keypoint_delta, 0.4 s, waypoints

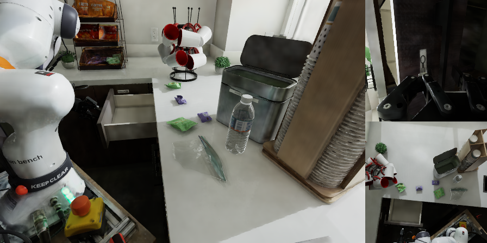R -453 520 868, 86 50 15, -49 87 -10, 43. Camera 411, 1 54 84, 100 -2 0

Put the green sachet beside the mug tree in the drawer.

R517366503510524500422572488
